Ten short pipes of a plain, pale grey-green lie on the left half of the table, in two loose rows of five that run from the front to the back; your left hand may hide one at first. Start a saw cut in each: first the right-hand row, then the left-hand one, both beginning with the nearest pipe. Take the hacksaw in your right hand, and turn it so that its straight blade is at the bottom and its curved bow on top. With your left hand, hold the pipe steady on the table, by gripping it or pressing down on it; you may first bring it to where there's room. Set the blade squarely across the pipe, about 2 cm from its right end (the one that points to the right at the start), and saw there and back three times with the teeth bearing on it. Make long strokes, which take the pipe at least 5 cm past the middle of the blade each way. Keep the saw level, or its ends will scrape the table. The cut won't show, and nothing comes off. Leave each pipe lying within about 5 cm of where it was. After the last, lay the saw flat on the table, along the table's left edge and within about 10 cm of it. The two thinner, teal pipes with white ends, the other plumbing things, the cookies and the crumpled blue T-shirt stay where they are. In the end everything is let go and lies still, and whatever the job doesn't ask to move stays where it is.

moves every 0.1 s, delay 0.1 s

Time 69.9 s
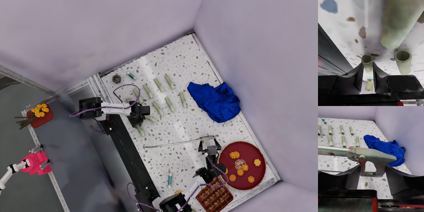C581 R566822256489513599597480513070 L460862274494597477584517551025

R501498500
hold
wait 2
L504496498498500499522
L508492495496500497522
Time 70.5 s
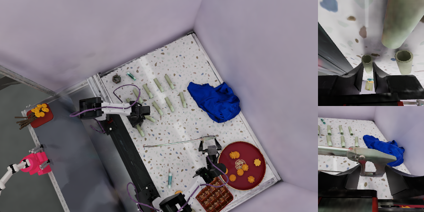C581 R566821256490513599597479512070 L460862274494597476584518551025

L501487497497501500521
L495482501498501503500
L498471506
L503461510499501500500
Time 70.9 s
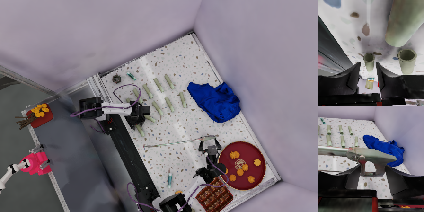C581 R566821256490513599597479513070 L460860273492596473583521551046

L512463520502497499500
L517469528504494500500
L518480532505491502500
L518489535506491504500
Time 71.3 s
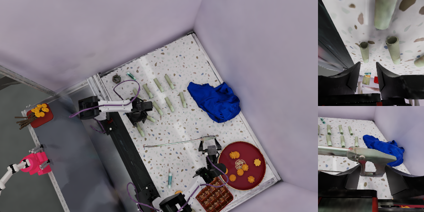C581 R566821256490513599597479513070 L465851278494596473581520556046

L518496535507491505500
L519498535508491505500
L518505529508492503500
L514512524507494502500
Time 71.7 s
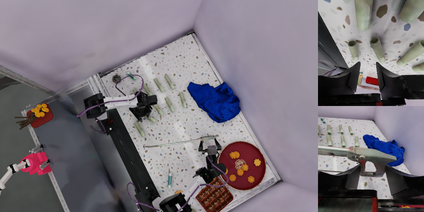C581 R566822256490513599597479513070 L472850286493597476575521563046

L507511518506496501500
L505512514505497499500
L503512511505498499500
L500513509504499499500
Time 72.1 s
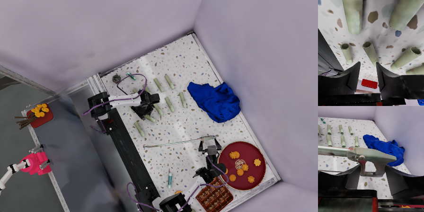C581 R566822256490513599597479513070 L474854289492597478572521566046

L496515507504499501500
L495513507504499502500
L496512507504499502500
L496510507504499501500
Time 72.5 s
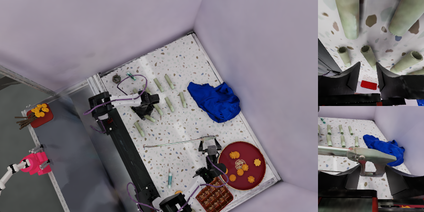C581 R566822256490513599597479513070 L474857289492597478572521567046

L494510506503499502500
L492509506503499503500
L493508506503500503500
L493507506503500503500
